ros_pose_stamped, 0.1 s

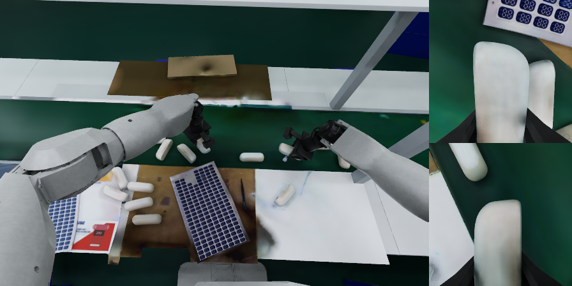R 574 -276 91, 14 32 -94, 90 -43 -1, 38. L 630 118 84, -10 -6 -99, -58 81 1, 38. Base. Head 0 60. Camera 163 60 874, 50 -1 -86, 0 -100 1
right_pose: {position: {x: 0.5739, y: -0.2756, z: 0.0909}, orientation: {x: -0.834, y: -0.522, z: -0.147, w: 0.100}}
right_gripper: {position: 0.0378}
left_pose: {position: {x: 0.6298, y: 0.1182, z: 0.0840}, orientation: {x: 0.307, y: -0.950, z: 0.015, w: 0.058}}
left_gripper: {position: 0.0383}
base: {forward: 0.0000, left: 0.0000, turn_left: 0.000}
head: {pan: 0.000, tilt: 1.055}

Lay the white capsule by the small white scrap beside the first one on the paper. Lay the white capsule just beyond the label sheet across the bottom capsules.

right_pose: {position: {x: 0.5514, y: -0.2753, z: 0.0908}, orientation: {x: -0.794, y: -0.581, z: -0.140, w: 0.109}}
right_gripper: {position: 0.0272}
left_pose: {position: {x: 0.6181, y: 0.1098, z: 0.0930}, orientation: {x: 0.335, y: -0.941, z: 0.019, w: 0.053}}
left_gripper: {position: 0.0273}
base: {forward: -0.0001, left: 0.0001, turn_left: 0.000}
